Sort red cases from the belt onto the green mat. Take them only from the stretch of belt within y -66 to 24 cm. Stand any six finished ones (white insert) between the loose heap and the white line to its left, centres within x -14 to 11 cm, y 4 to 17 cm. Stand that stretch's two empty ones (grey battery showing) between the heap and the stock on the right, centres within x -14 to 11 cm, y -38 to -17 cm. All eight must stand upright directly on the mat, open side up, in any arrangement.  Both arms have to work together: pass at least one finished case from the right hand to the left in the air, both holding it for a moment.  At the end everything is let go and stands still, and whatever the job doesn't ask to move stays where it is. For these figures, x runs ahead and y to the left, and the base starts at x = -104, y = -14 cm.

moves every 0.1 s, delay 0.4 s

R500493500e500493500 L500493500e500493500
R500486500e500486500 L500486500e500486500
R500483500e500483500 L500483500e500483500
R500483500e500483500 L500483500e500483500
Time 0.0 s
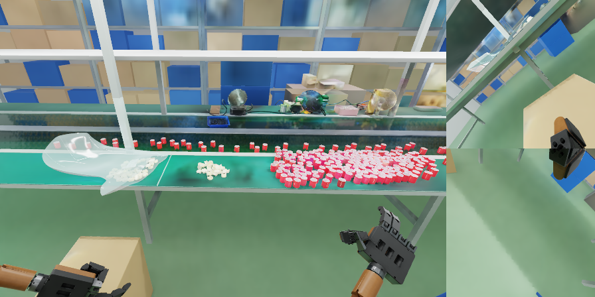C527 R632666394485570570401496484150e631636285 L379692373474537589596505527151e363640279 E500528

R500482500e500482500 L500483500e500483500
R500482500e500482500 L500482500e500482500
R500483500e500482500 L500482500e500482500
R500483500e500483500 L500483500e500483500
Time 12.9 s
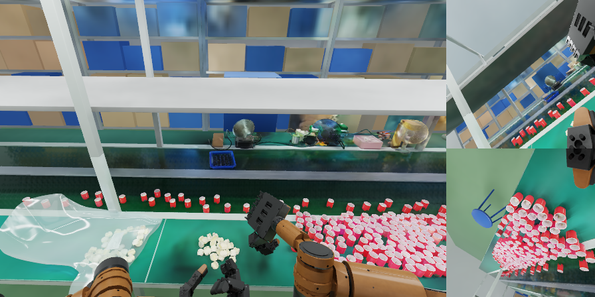C527 R548659389561579504490512401047e615624309 L494655352492492599600495508047e381636288 E500528

B520504500
B520504500
B520504500
B521504500
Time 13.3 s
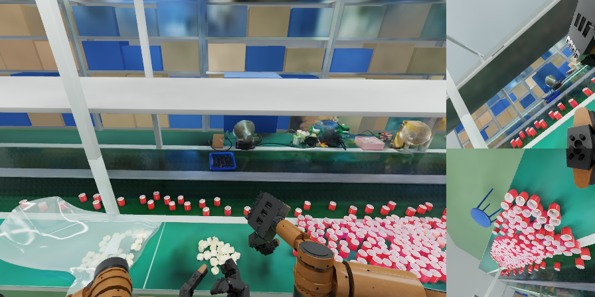C527 R548659390561579503490512401047e614624309 L493655353492492599600495508047e380636289 E500528

B521503500
B521503500
B521503500
B521504500
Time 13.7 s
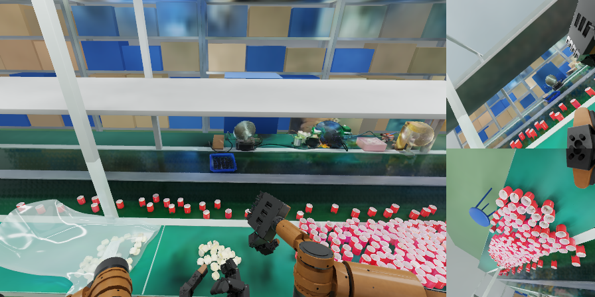C527 R549659390561579504490512401047e615624309 L495655353492492599600495508047e382636288 E500528

B521504500
B521504500
B521504500
B521504500
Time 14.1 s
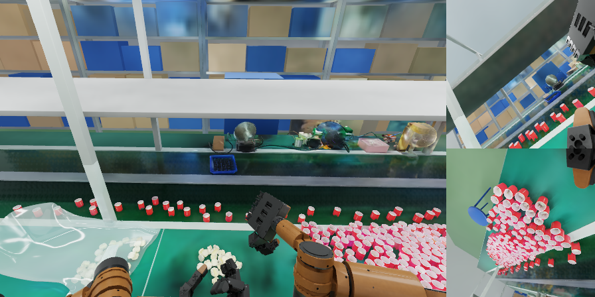C527 R547660391561579504491512401047e615624312 L494656354491492599599495509047e382637288 E500528

B521504500
B521504500
B520503500
B520503500
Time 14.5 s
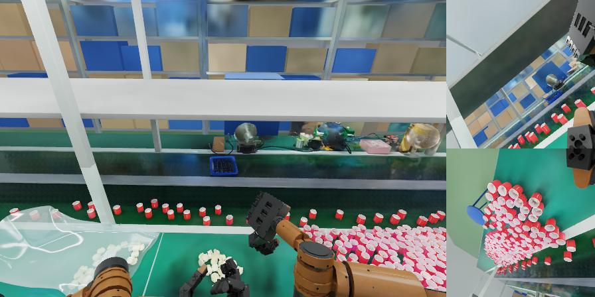C527 R549661390561579504491512401047e616626310 L495657352491492599599495509047e383638287 E500528

B520503500
B521504500
B521504500
B521504500
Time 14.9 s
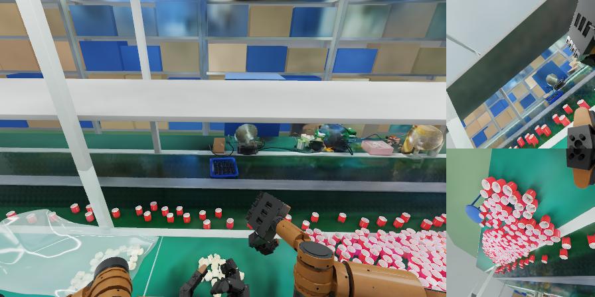C527 R553656391561579504491512401047e620620311 L499652354491492599600495508047e386632289 E500528

B521504500
B521504500
B521504500
B521504500
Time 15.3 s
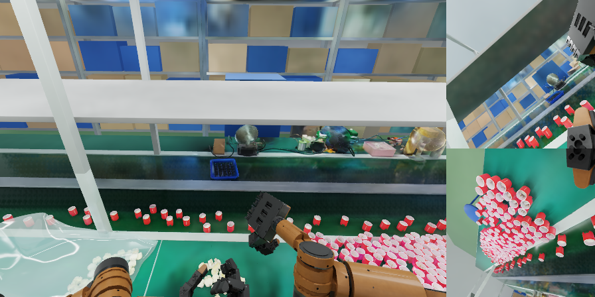C526 R551660390561579504491512401047e618625310 L497656353491492599599495509047e385637287 E500528

B521503500
B521503500
B520503500
B520504500
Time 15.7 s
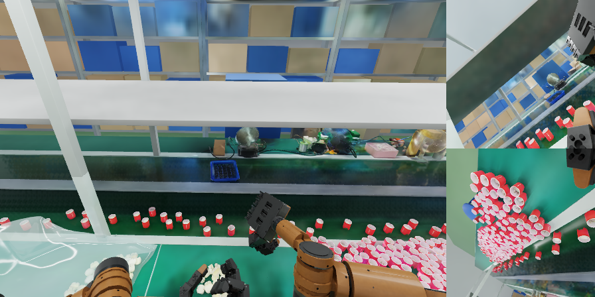C527 R550660392561579504490512401047e617625312 L496656355491492599600495508047e383637290 E500528

B520504500
B521504500
B521504500
B521504500
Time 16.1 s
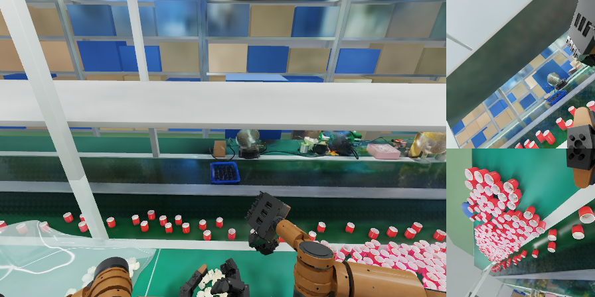C527 R549662387561579503489512401047e615627306 L495658350492492599600495507047e382639287 E500528

B521504500
B521503500
B521503500
B521503500
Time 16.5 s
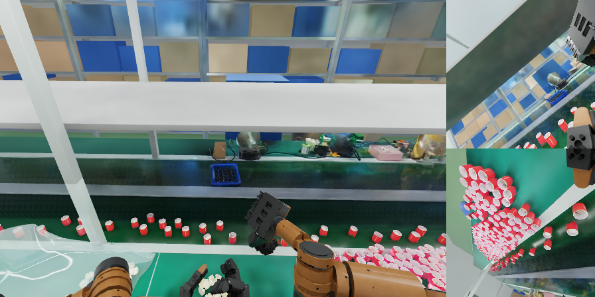C527 R551660393561579504491512401047e618625313 L497656356491492599600495508047e384637291 E500528

B521504500
B521504500
B520504500
B520504500
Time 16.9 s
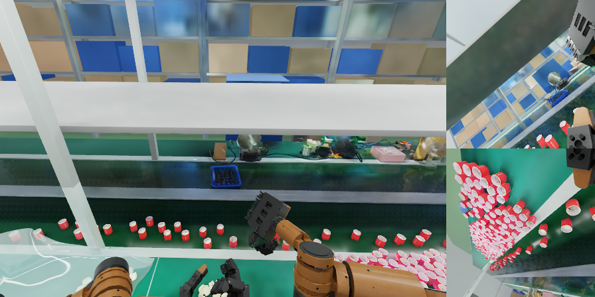C527 R548660389561579503490512401047e614624308 L493656352492492599600495508047e380636288 E500528

B520504500
B521504500
B521504500
B521503500
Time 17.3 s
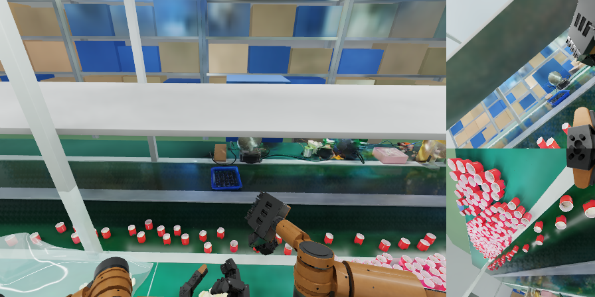C527 R548656395561579504492512401047e616620315 L495652357490492599599495509047e383632291 E500528

B521503500
B516503500
B511503500
B506502500
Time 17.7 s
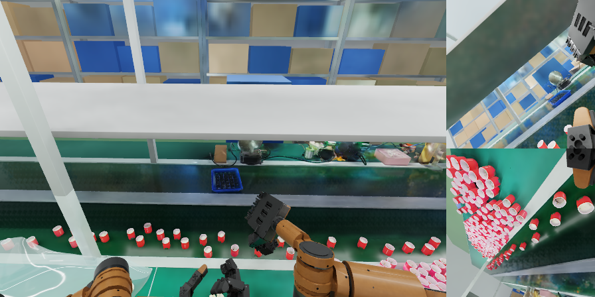C526 R549660387561579503489512401047e615624306 L494656351492492599600495507047e381636287 E500528

hold
hold
hold
hold
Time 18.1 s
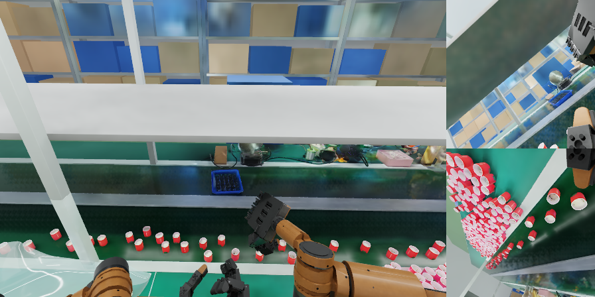C527 R548660390561579504491512401047e615624310 L494656353491492599600495508047e382636288 E500528

R508503506
R516506511
R523510515
R526513518e526493511
R522518514e521494509
R516521510
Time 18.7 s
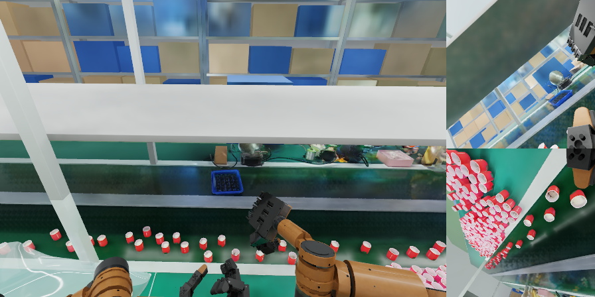C527 R550661392561579504491512401047e618624311 L494656353491492599600495508047e382636288 E500528

R508523504
R503522501
R501518500 Le498498506
R501514500 Le498498507
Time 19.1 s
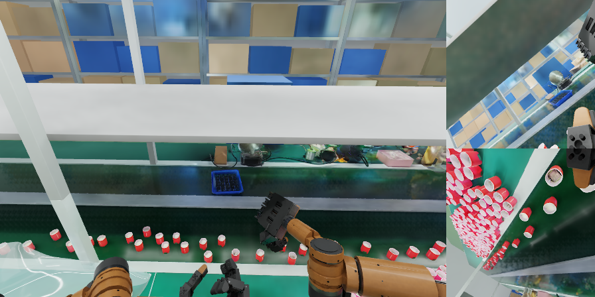C527 R559667398561579504491512401047e626623313 L494656353491492599600495508047e382636288 E500528

R501510500
R500507500
R500504500500500499480
R500501500500500499480
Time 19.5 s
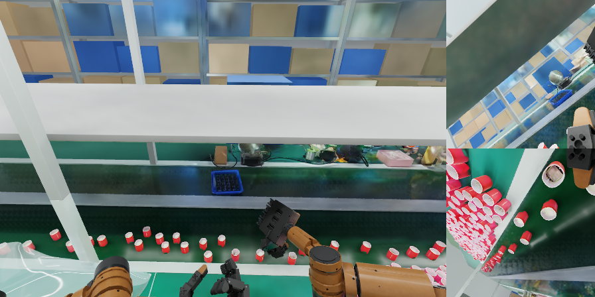C527 R561676399561579504490512401048e626624311 L494656353491492599600495508047e382636289 E500528

R500499500500500500483
R500499499500500500486
R500499500
hold
